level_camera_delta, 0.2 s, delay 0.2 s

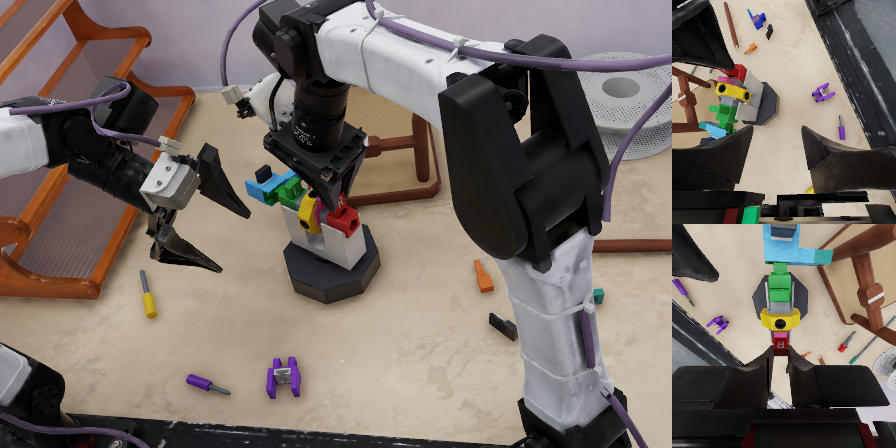R -89 536 551, -26 94 20, 59 0 81, 20. L -223 549 510, 80 55 -24, -42 23 -88, 77. Camera 701, -12 73 68, 99 16 0

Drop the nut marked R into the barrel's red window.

R500509501500500500487 L500500500500500500501
